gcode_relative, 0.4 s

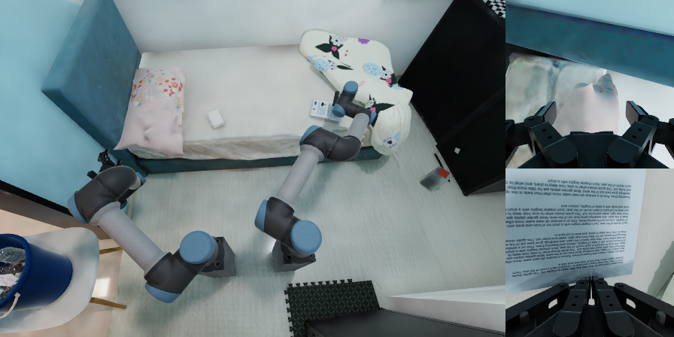R 854 -680 27, 23 -23 -94, 90 -32 30, 1. L 593 757 97, 96 6 -26, 24 27 93, 85. Camera -149 -3 1231, 46 -3 -89, -8 -100 -1

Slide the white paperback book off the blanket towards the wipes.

T1 G91 G1 X0.7 Y1.0 Z0.2 A0.0 B0.0 C0.0 S0.0
T2 G91 G1 X0.0 Y0.0 Z0.0 A0.0 B0.0 C0.0 S85.0
